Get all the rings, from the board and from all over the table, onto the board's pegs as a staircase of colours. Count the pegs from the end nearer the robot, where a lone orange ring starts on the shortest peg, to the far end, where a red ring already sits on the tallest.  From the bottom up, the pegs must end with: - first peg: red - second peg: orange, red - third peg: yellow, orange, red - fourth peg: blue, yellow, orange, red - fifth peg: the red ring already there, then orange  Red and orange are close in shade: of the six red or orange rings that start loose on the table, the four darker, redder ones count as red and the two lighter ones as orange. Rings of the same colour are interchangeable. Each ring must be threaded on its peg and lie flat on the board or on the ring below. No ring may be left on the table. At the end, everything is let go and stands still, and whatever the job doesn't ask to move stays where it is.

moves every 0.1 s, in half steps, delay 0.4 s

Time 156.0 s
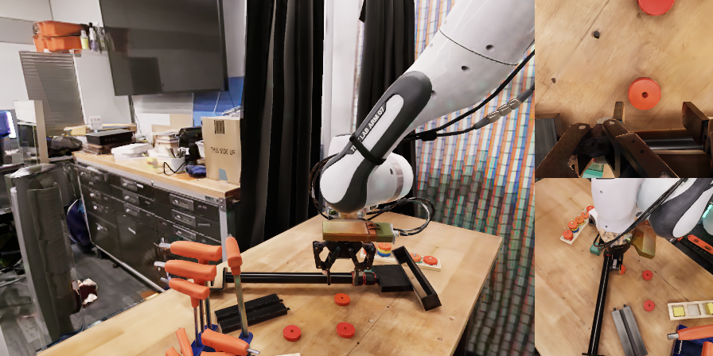C515 R542609413499600498400499507052e591471335

R501518494504504498500
R501512494
R501508494
R501506494
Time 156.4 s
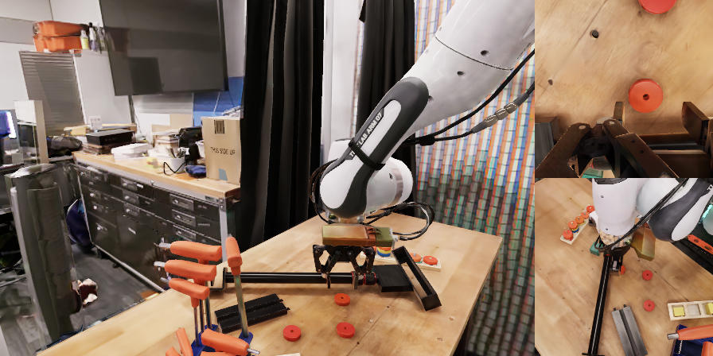C515 R542612413499600498400499507052e590472337

R501506494
R501506494
R502504496
R504500500
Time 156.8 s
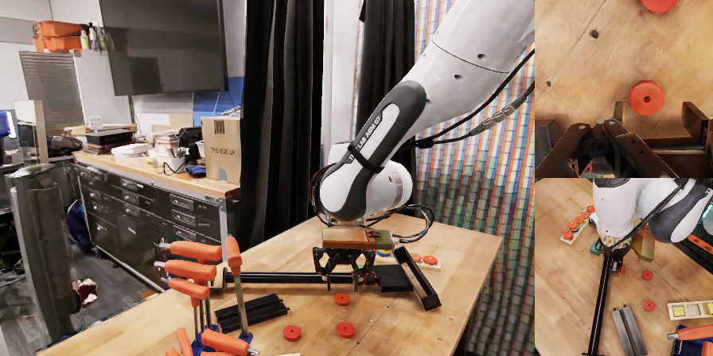C515 R542613413499600498400499508052e589472337

R506498503
R506498503
R504498502
hold
